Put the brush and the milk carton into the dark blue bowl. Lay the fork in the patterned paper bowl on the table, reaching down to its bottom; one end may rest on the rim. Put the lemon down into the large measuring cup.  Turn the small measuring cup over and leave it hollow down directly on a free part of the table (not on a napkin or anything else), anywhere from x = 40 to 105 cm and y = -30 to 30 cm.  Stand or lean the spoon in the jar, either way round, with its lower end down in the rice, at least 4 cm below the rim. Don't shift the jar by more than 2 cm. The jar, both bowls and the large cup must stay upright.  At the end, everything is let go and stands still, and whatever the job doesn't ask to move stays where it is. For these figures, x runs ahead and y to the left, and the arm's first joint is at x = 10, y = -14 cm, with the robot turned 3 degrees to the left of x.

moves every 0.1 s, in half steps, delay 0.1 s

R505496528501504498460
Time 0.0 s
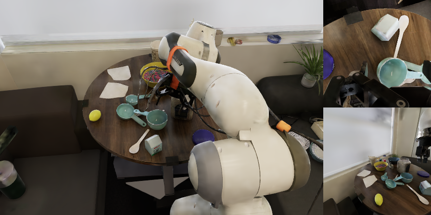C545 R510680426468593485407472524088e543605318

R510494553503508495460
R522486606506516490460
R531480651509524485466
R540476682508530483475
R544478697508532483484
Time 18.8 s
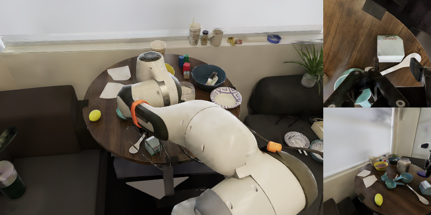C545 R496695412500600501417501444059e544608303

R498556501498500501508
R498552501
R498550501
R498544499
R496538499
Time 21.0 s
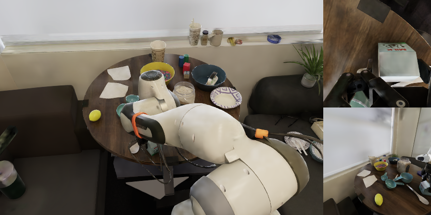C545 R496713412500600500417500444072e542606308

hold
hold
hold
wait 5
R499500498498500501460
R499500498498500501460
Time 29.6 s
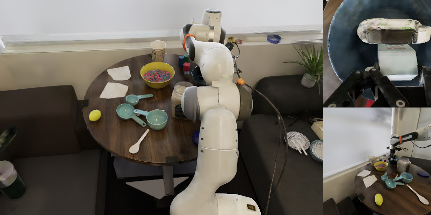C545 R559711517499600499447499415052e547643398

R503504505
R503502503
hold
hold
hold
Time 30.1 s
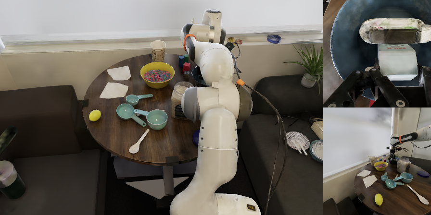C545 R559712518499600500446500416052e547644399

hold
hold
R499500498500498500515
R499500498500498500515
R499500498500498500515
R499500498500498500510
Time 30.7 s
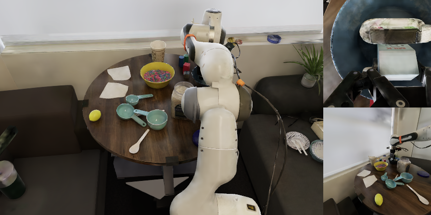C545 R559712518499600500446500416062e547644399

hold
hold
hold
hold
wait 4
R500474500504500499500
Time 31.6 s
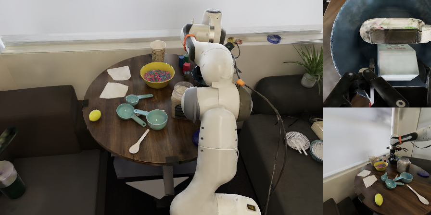C545 R559712518499600500446500416067e547644399

R500446500508500498500
R481404491512506499500
R462370481516514498500
R416390454512530499500
R376426431506544500500
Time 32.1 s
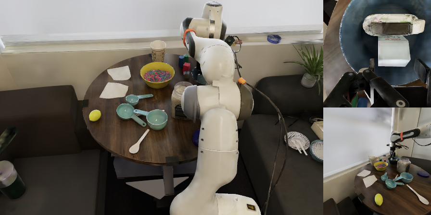C545 R557700519500600505444504417067e546639396

R349466414501552502500
R343492407498558501500
R348504403498560501500
R359506403499562498500
R365506403499562498500
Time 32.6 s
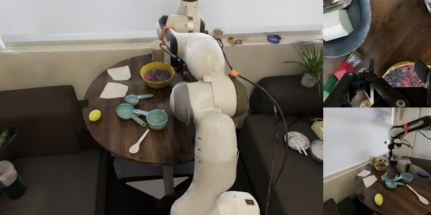C545 R526693506498600505422501437067e537625384

R367504405501562496500
R366506409501562498500
R365508411501562498500
R364510414501560498500
R362510416501560498500
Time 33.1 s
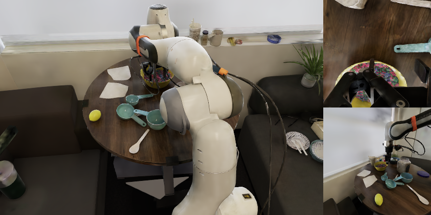C545 R497694490498600502405499468067e529618373

R363510418501560498500
R361510421503562497500
R362510425503562495500
R361508427503562495500
R361508427503560497500
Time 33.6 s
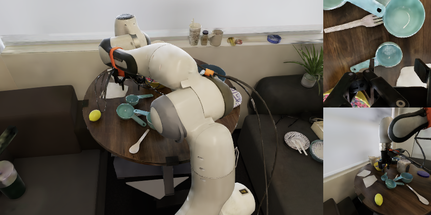C545 R467696474499600500400499502067e523616368

R360510431501560498500
R359514434501562498500
R356516439501562496500
R373514457503554495500
R391510473503546495500
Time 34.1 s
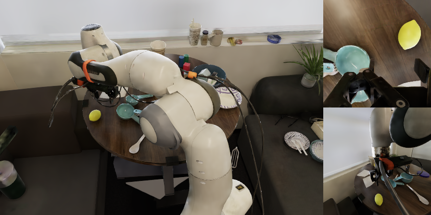C545 R440698457499600499407499536067e515617365

R436506494503530495500
R470502510501520496500
R494498518501512496500
R503496518501510496500
R504496515501508496500
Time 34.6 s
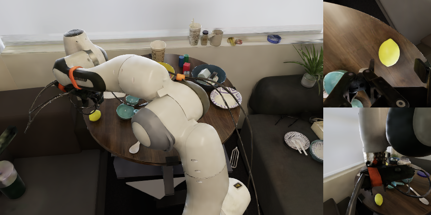C545 R428700453499600499412499548067e510619365

R504496514501508496500
R501498512501506498500
R500500508
R499502504
hold
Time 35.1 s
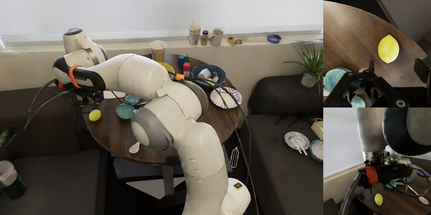C545 R429699455500600500414500551067e510620366

hold
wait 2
R501526498
R501550496
R501550496
R499560498
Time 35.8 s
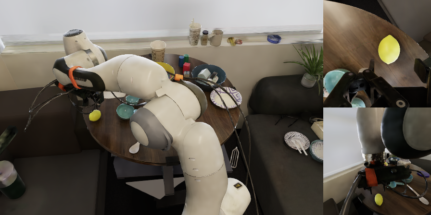C545 R429702455501600499414501551067e509621367

R499558498
R499554498
R501550498
R501542498
R501530498
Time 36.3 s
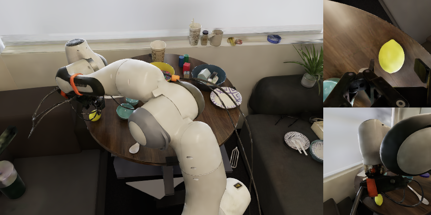C545 R429711455501600498414502551067e508623368

R501524498
R501522498
R502524499
R502526499
R502528499
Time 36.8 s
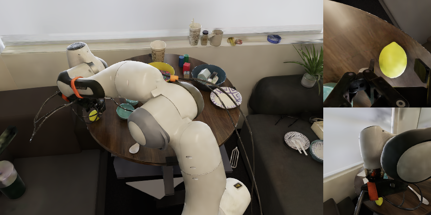C545 R429715455501600498414502551067e507623369

R502522499
R502516499
R502510499
R502508499
R503506497
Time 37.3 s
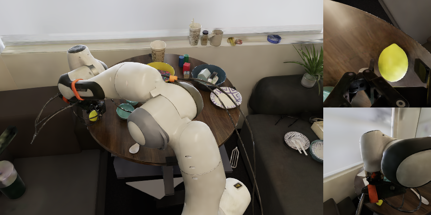C545 R428718455501600499414501551067e507623369

R505502495
R505496495
R505492495
R505492497
R503494497
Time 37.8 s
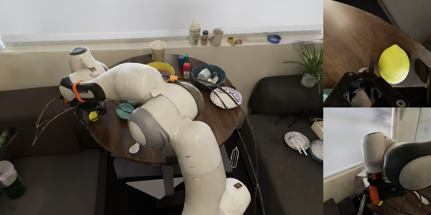C545 R429718455500600500414500551067e508623369

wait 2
R498504501
R496504501
R497502503
R497502503
R497502503
R497502503
R497502503
R497502503
R497502503500500500460
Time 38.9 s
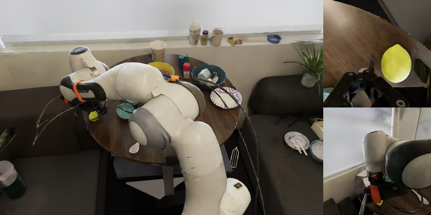C545 R429718454500600500414500551067e508622368

R497502503500500500460
R497502503500500500460
R497502503500500500460
R497500503500500500460
R497500503500500500460
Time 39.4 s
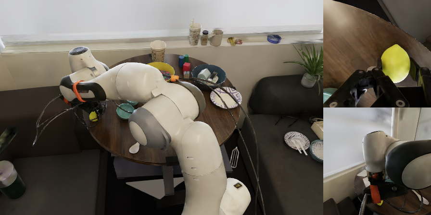C545 R429718454500600500414500551046e508622368

R497500503500500500460
hold
hold
hold
hold
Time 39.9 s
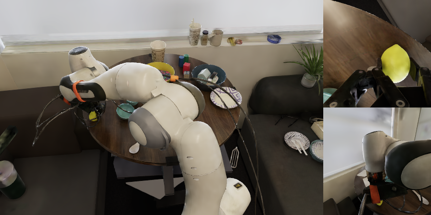C545 R429718455500600500414500551046e508622368

R502474499
R504446499
R543420491
R586402481
R639414470
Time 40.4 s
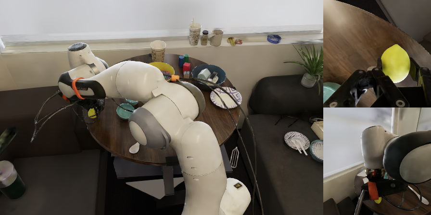C545 R429713456499600501414499552046e509621367

R677432458
R701456445497494497490
R711470436495494497490
R708478433498492499490
R703480432498492501490
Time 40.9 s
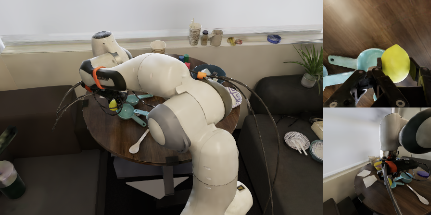C545 R457702455501600500415501553046e523612358

R697480432501492504490
R694480435501492504490
R664482440502494506490
R636486444502494506490
R583494453502494506490
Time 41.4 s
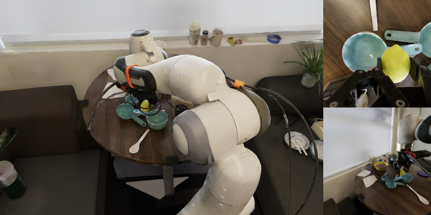C545 R491698450502600499415502553046e537605344

R544500462501492504490
R519504470503492503490
R508506477503492503490
R507506480501494504490
R507504480501494504490
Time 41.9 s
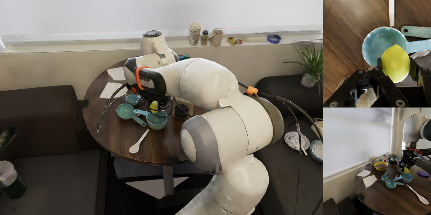C545 R498698447502600500415502552046e541604338

R506500482501494504490
R505498486
R502496491
R501498496
hold
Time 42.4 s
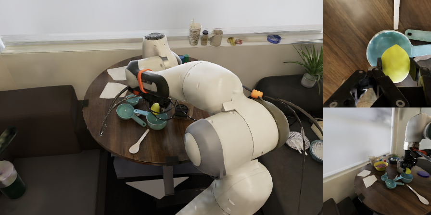C545 R499698444501600501413500550046e542604335

R497502503
R495502503
R495502503
R495502503
R497502505
R497502505
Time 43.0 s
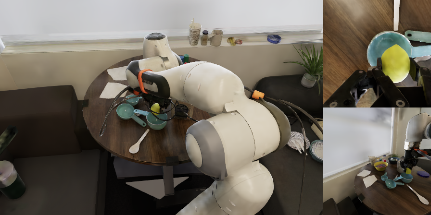C545 R499697444500600501413500550046e543604335

R499502504
R499502504
R499500504
R499498504
R499496504
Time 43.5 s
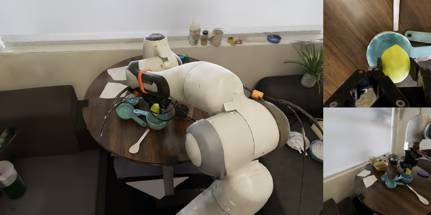C545 R499698444500600500413500550046e542604335

R499496504
hold
hold
hold
hold
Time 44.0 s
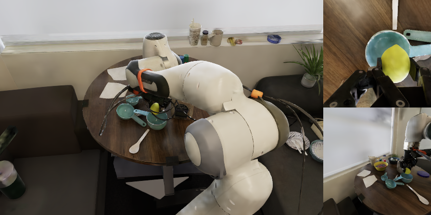C545 R499698445500600500413500550046e542604336

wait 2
R503522495
R504542493
R506544492
R505552495
R505552495
R505548495
R505544495
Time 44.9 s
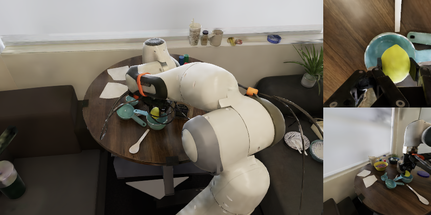C545 R499705445501600499413501550046e541604338

R505538495
R505528495
R505524495
R505522495
R505524495
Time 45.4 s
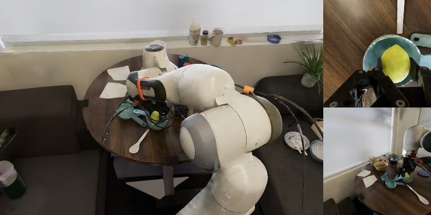C545 R499710444501600499413501550046e540605340

R505526495
R505522495
R505518495
R505512495
R505508495
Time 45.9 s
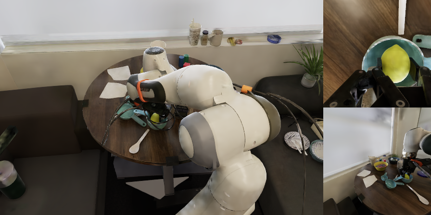C545 R499713444501600499413501550046e540605341

R505506495
R505506495
R504506493
R502502493
R502498493
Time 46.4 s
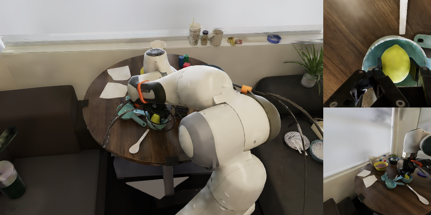C545 R499714445500600500413501550046e540605341

R500494494
R501494496
R499496498
hold
hold
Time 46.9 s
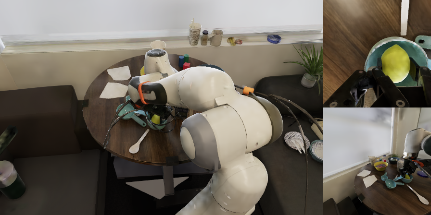C545 R499713444500600500413500550046e540604339

hold
hold
R498502501499500498514
R498502501499500498505
R498502501499500498505
hold
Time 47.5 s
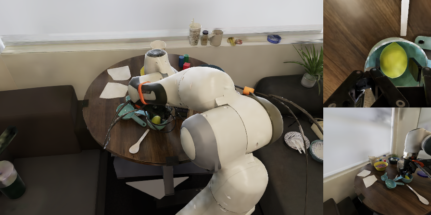C545 R499713444500600500413500550051e540604339

hold
hold
hold
hold
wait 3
R501482504
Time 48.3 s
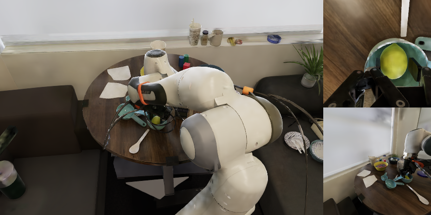C545 R499714443500600500413500550050e540604339

R501464504
R501444504500492500500
R502426501499484502500
R502428501497466505500
R502434501496450507500
R501448502495432512500
